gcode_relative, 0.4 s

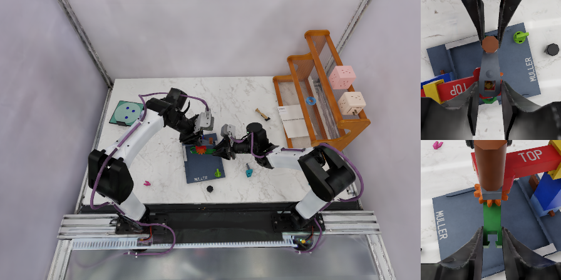R 268 13 108, 14 96 -24, 99 -14 0, 20. L 275 73 182, -7 -71 -70, -99 11 0, 23. Camera -167 28 953, 50 0 -87, -1 -100 -1

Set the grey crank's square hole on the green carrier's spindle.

T1 G91 G1 X0.8 Y0.5 Z1.8 A0.4 B-1.1 C-0.2 S0.0
T2 G91 G1 X0.4 Y0.4 Z0.0 A-0.4 B-0.9 C0.0 S0.0
